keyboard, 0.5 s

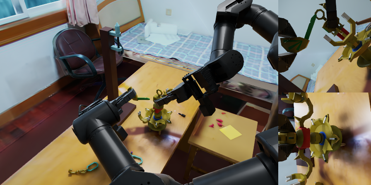R 90 574 685, -55 70 45, -64 0 -77, 24. L -39 532 684, 48 11 87, -71 64 31, 35. Camera 760, 0 61 79, 100 0 0

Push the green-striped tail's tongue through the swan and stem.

R> x11 L> d7 f7 w46 i12 e8 j9 x35
